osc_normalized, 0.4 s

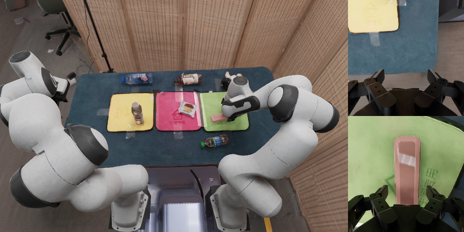R 492 -291 24, 0 0 -100, -95 -30 0, 76. L 342 553 312, -1 1 -100, -100 1 1, 85. Camera -183 23 1161, 50 1 -86, 1 -100 0

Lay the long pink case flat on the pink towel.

[-0.007, -0.002, 0.006, 0.001, -0.005, 0.009, 0.47, 0.000, 0.000, 0.000, 0.000, 0.000, 0.000, -1.00]
